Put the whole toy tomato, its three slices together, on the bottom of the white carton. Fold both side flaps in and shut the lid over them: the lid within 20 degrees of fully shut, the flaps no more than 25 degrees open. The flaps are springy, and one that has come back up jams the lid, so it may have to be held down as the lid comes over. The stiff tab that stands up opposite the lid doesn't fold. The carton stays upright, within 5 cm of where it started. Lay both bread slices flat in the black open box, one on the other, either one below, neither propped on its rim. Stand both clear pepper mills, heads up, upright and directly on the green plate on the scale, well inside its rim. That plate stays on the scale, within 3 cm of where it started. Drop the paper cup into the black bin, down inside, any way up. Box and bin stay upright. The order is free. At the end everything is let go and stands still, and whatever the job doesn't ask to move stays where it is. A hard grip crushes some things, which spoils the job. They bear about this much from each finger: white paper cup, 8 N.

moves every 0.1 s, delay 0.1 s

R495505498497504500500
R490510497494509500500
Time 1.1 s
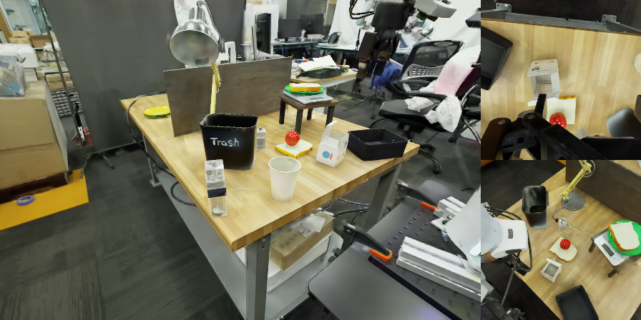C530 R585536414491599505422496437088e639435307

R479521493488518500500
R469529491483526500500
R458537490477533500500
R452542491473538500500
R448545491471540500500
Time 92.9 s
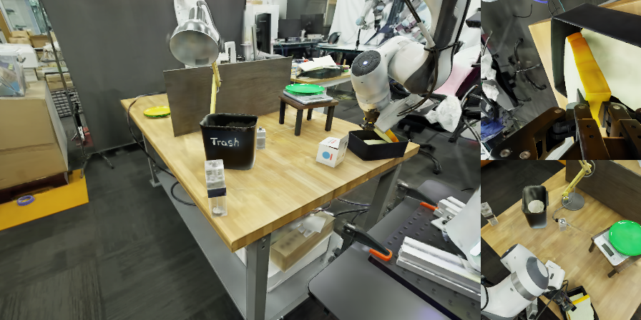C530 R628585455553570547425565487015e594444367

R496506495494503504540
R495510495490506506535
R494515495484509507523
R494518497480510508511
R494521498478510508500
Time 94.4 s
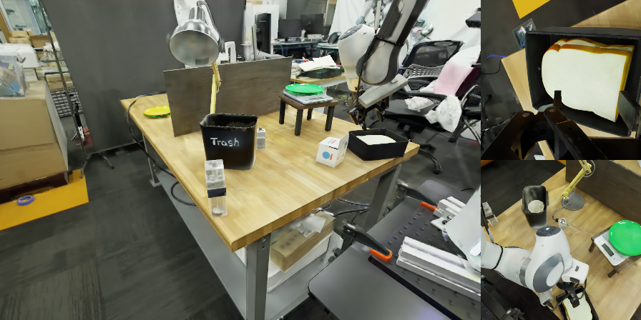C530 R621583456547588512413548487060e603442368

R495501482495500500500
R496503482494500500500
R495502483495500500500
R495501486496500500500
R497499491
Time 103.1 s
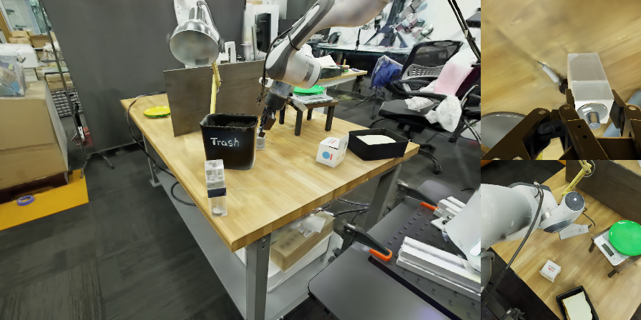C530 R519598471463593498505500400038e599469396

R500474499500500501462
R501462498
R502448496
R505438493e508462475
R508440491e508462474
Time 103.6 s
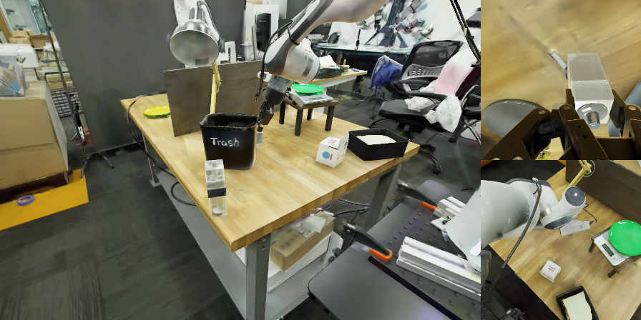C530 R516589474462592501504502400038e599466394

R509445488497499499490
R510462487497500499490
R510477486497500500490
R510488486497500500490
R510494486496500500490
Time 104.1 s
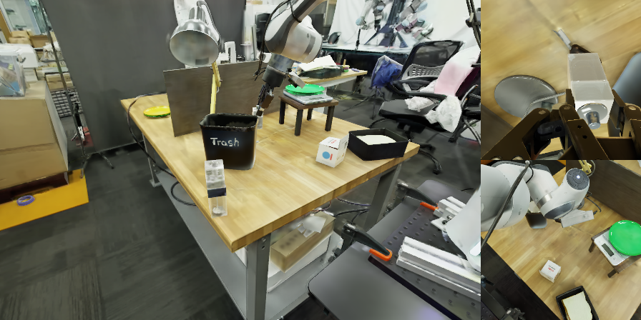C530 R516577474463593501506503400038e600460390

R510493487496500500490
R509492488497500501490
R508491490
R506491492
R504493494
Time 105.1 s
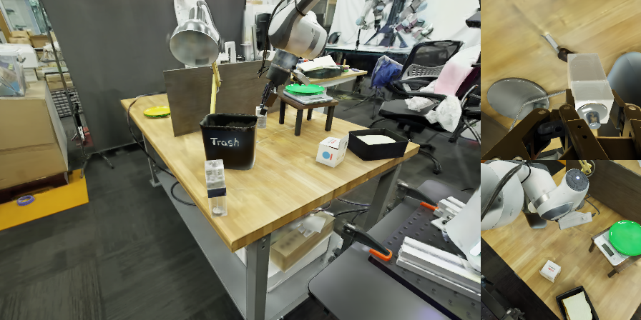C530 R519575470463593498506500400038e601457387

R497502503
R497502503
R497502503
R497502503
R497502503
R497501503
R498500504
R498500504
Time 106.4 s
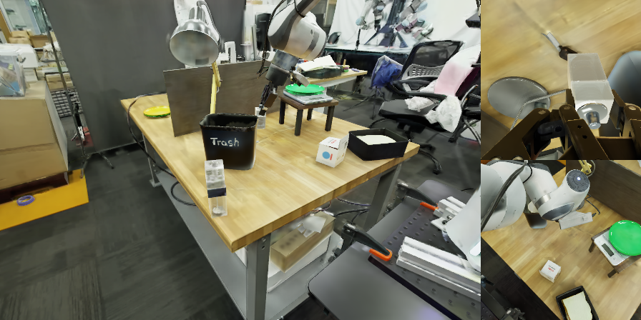C530 R519576471462592498505500400038e601457388

hold
R505492505500504499490
R509484510500507499490
R519467521499515499490
R528451529499521499490
R538438536498527499490
R543431538497531498490
R548436541496534498490
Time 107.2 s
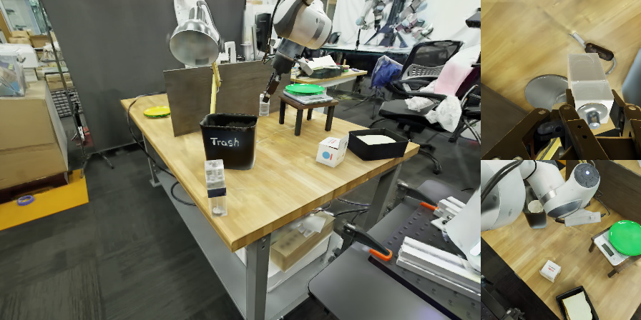C530 R527561485461592509482502402038e603454385

R550445543496537499490
R554463550496541499490
R556478555495544499490
R558489561495546498490
R558494566496547498490
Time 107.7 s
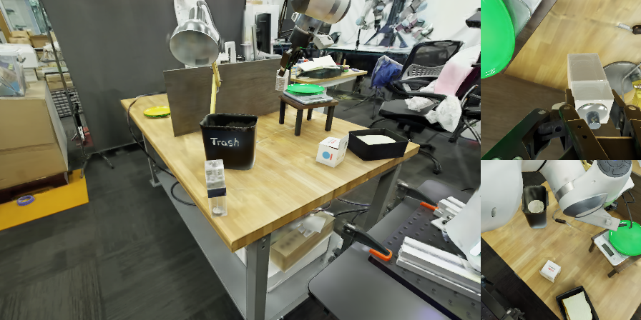C530 R547545506468591524436498423038e605452384

R556492569496547498490
R555488571497547498490
R549485565497542497490
R544483560498538497490
R529497546498527497490
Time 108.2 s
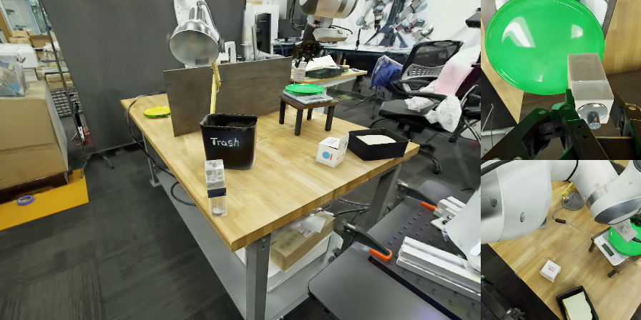C530 R568541530483592534405494469038e604461391

R518511535499519496490
R508524524499511496490
R504531516499508495490
R503529510499506495490
R505523507500505495490
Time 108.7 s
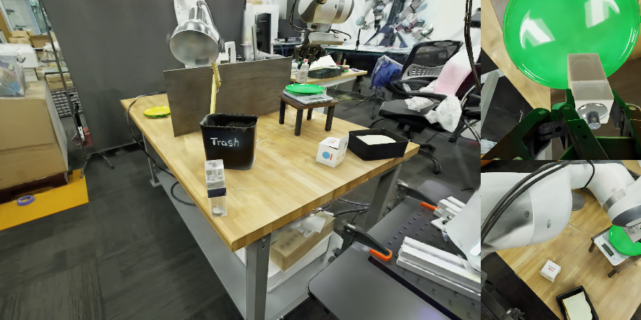C530 R571549538487593534402493481038e602472398

R506514505501504495490
R506508505501504496490
R507502503501504496490
R507502502501504496490
R507502502501504496490
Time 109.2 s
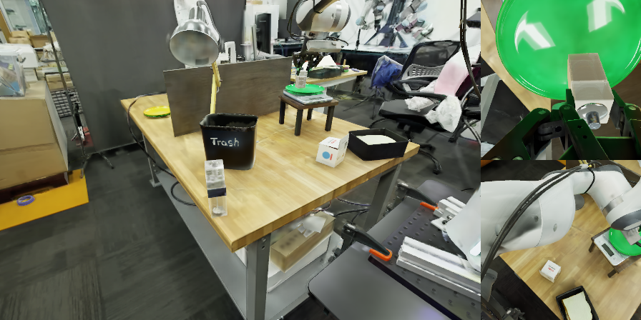C530 R570553539487593535402493481038e601475400

R507502502501504496490
R507502502501504496539
R507502502501504496539
R506502501500504496539
R504502501500503497532
R501500500500501498520
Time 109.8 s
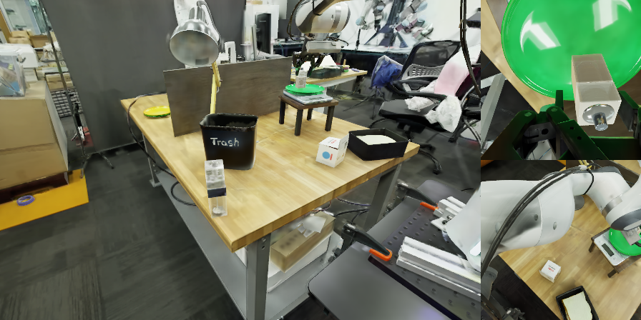C530 R572554539491593536401497484069e601475400

R500499500500500499507
hold
hold
hold
hold
hold
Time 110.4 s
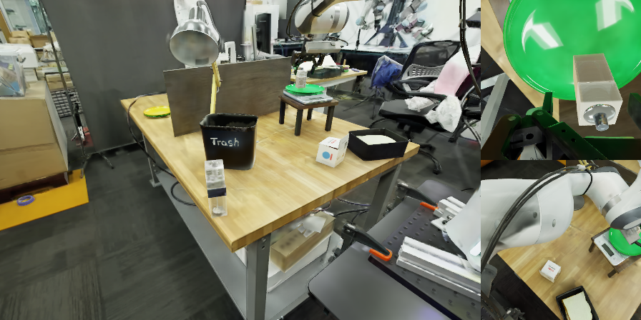C530 R572553540492593536401498485077e600474399

hold
R501490496
R502480492
R502466483
R502455474
R494463455
R485476438497500500500
R474494419497500500500
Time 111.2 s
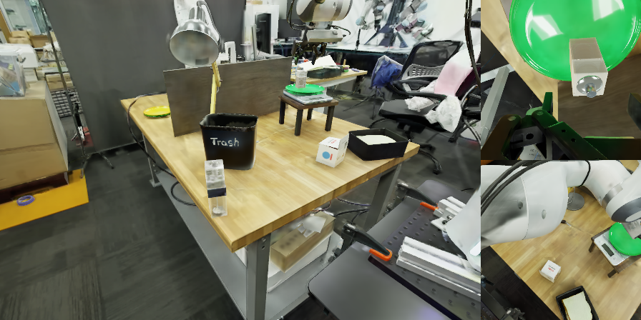C530 R570541535492592538401497484077e600466394

R467505409
R465511402498499499500
R466512398
R467511398
R468509400
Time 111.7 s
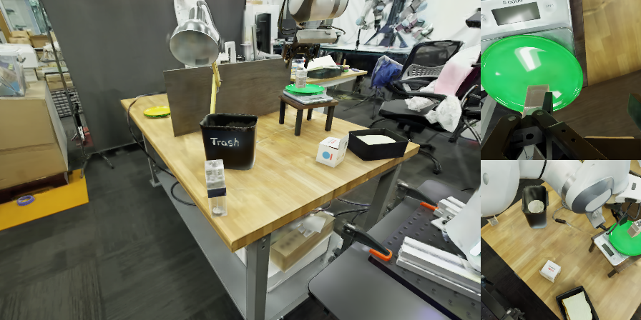C530 R554544508493593536401499484077e597450378

R468509401500498500500
R468508402
R468508403
R468508404
R468508405
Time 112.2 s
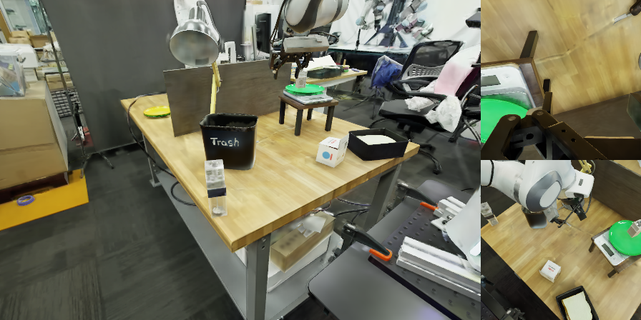C530 R539548477494593536401500484077e597440362

R467507407
R467507407500497501500
R466507408500497501500
R466507408500497502500
R466507408500497502500
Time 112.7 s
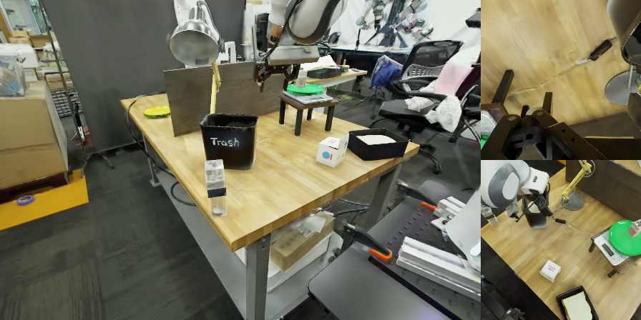C530 R524552446494593537401501483077e599435351

R466506409499497501500
R467506410499497501500
R468506411
R471506412
R472506413
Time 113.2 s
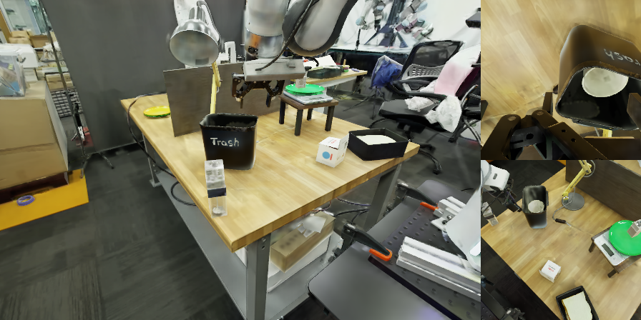C530 R507556416491593536402498481077e598434344

R472506414501498498500
R472506415501498498500
R471507417501498498500
R470508421501498498500
R469509426501498498500
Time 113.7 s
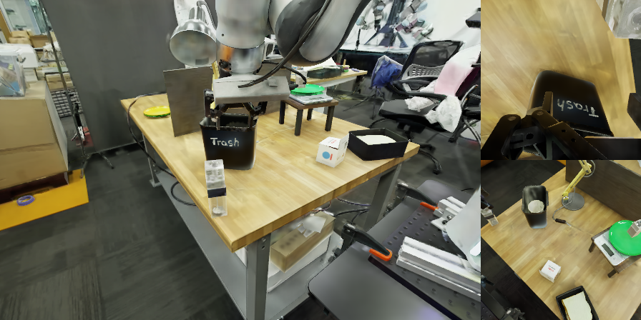C530 R495558387491593536402498481077e596434339

R473509441500498498500
R478509454500498498500
R487507474
R495505487
R500502495
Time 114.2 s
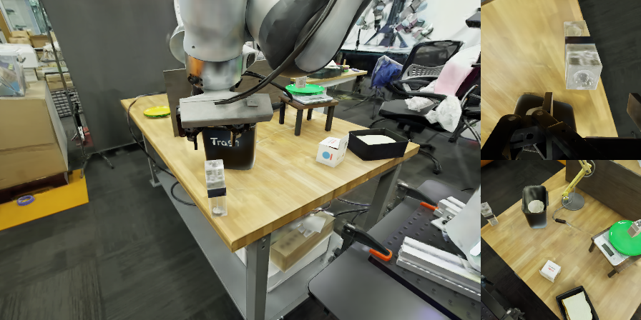C530 R485561368491593536402498480077e590436337

R502501496
R503500496
R504500496
R503500495
R502500495
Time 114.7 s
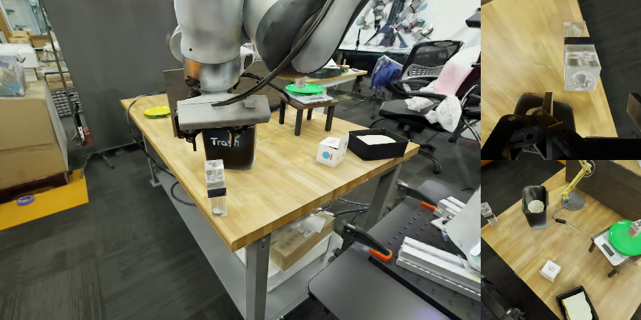C530 R485561368492593536402499479077e589436337

R502500497
R502499499
hold
hold
hold
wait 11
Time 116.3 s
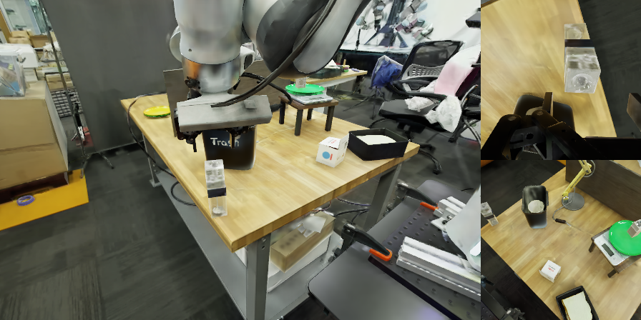C530 R486561367492593537402500479077e590436337

hold
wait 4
R498511503
R497522507500501500500
R495536511500502500500
R491549514499503500500
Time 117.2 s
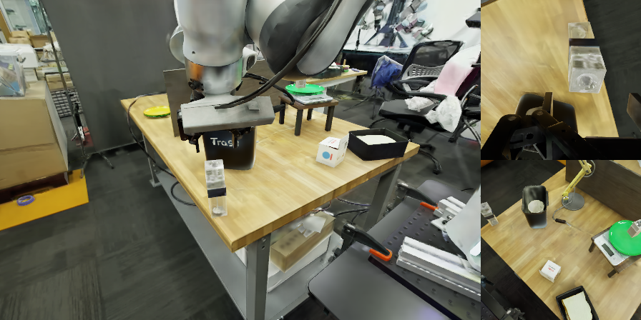C530 R487563369493592538402501479077e588437338

R488552513498503501500
R486549513498502501500
R484541512
R483535511
R484525507
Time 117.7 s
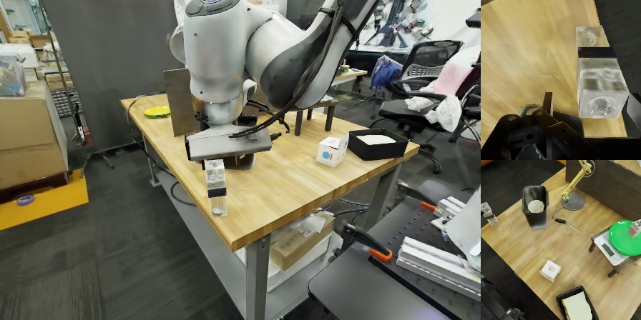C530 R488578373495593537402502480077e581441342

R486517504
R486511502
R487507501
R488507501500501503460
R489508501499501502460
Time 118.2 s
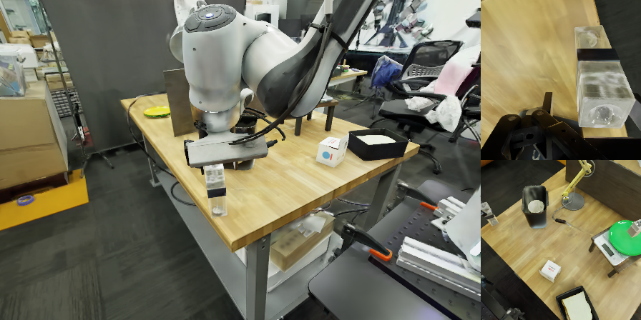C530 R487580374495593537402502481077e578443343

R490508500499501502460
R493507500499501501460
R496496500500500500460
R498484498500500500460
R498472498500500500460
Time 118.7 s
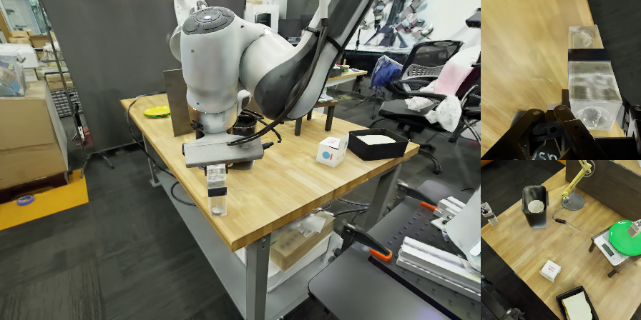C530 R484580375493593537402500481046e578443343

R499460497
R503447496
R506439496
R509441497
R510447497
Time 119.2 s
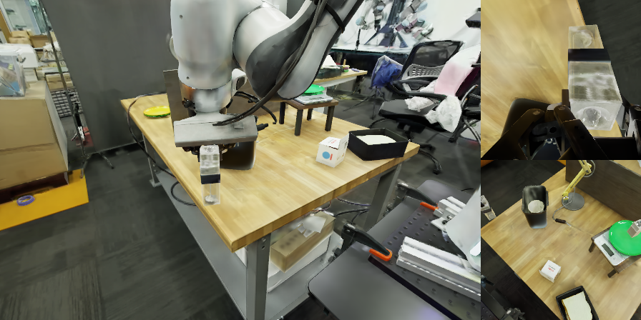C530 R481567375491592538402498482046e582440341

R511465497499499497490
R512480496499499497490
R512491496498499497490
R512496496498499497490
R511496496498499497490
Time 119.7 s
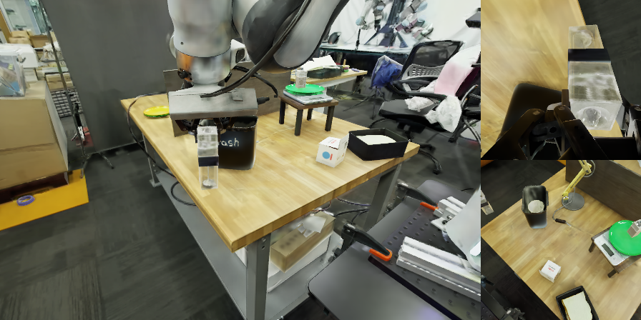C530 R481559375491592538402498483046e588437339

R511495495498499497490
R509494496499499497490
R508494497
R505495498
R503497499
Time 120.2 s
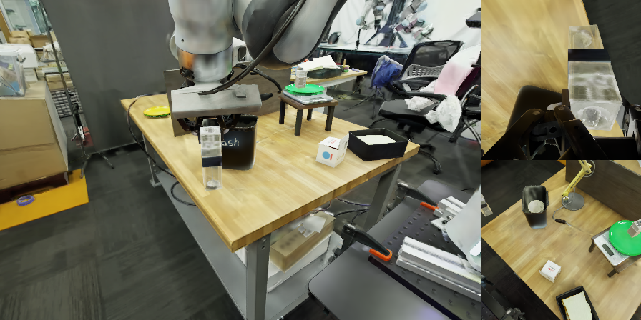C530 R483558374493593537402500482046e588436338

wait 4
R498501500
R498501500
R498501500
hold
R498501500
R498501500
R498501500
R498501500
hold
R498501500
R498501500
R505496508
R512491516
R527481532500499500490
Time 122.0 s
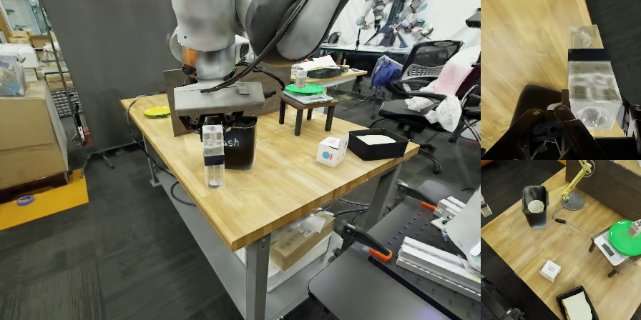C530 R485558375494593537402501482046e591435338

R541470546
R555460556
R564455559501498502490
R567454558501497502490
R566457556501497503490
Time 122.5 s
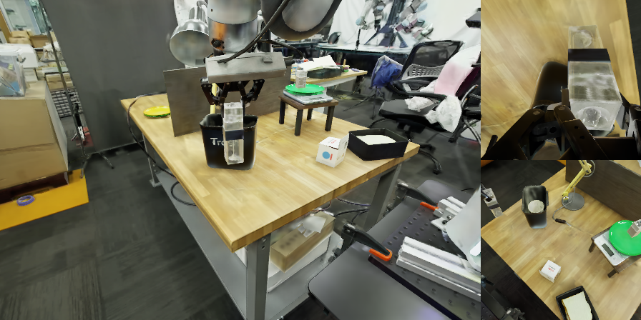C530 R500546396496593536402503481046e602432337

R564463556501498503490
R560469557501498503490
R557476560501498503490
R554482563501497503490
R552488566501497502490
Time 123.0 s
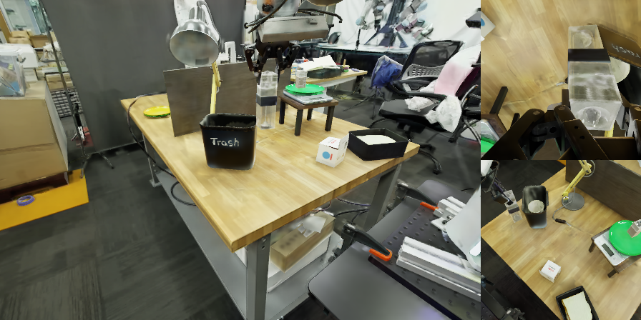C530 R523534421495593536402503479046e614430333

R550492569501498502490
R548495571501498502490
R544496574501498502490
R541497579501498502490
R539499582502498501490
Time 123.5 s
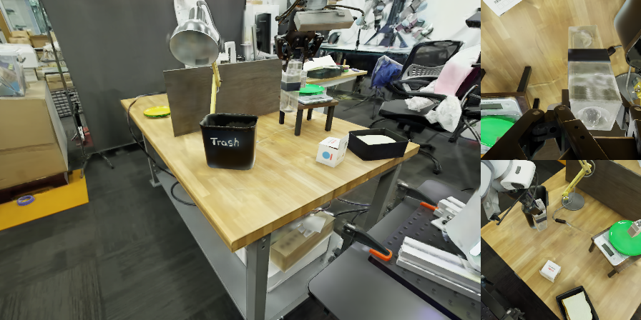C530 R543532447493593535403502477046e616430338

R537498586
R535497588502498500490
R533494590
R532491591502498499490
R531488592502498499490
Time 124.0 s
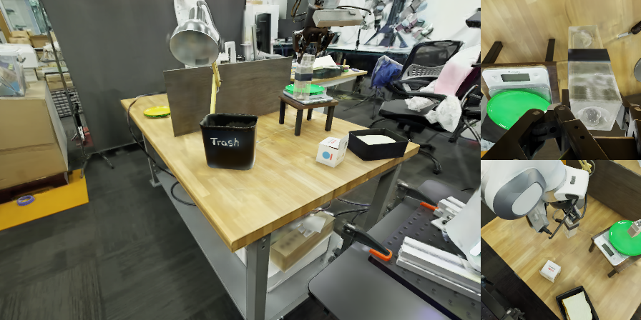C530 R559530477491593536403500474046e610434351

R531487592
R530485593
R530483594501499498490e474537562
R527485590e478542562
R525487586501499497490
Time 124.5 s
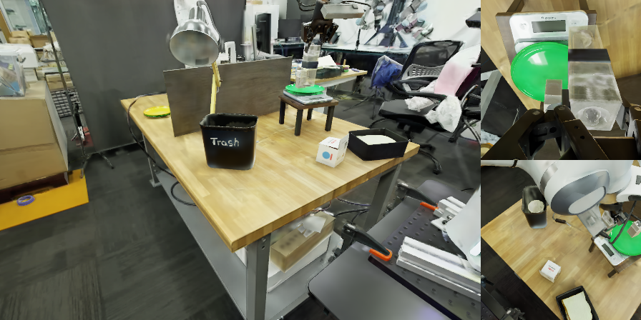C530 R570525505490593536404500473046e604441367

R515502568501499497490
R509516552
R503528535
R500532522
R500528514
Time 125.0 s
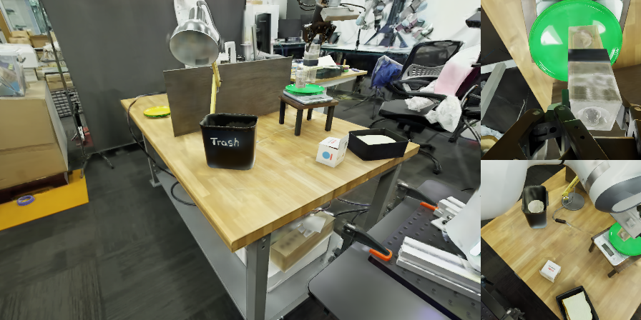C530 R575530525492593536404502472046e599453383

R501522511
R503514509
R504510508
R504505507
R504504506
